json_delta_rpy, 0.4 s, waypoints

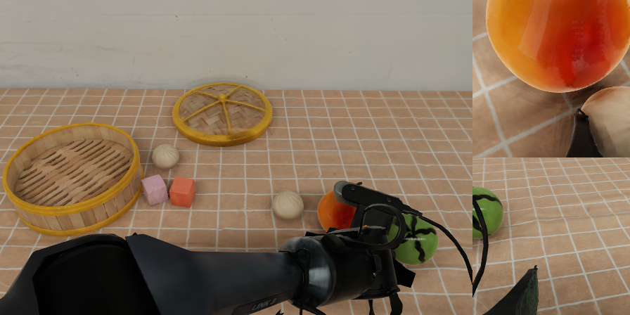R 169 -346 129, 89 -21 -40, -20 -98 6, 100. L 356 -155 22, 56 -26 -79, -45 -89 -3, 42. Camera 18 29 525, 74 -1 -67, -1 -100 1

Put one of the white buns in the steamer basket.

{"right": {"position": {"x": 0.0, "y": 0.0, "z": 0.2}}, "left": {"position": {"x": 9.6, "y": 51.3, "z": 56.6}, "rotation": {"roll": -0.3, "pitch": -0.1, "yaw": 2.1}, "grip": 0.38}}
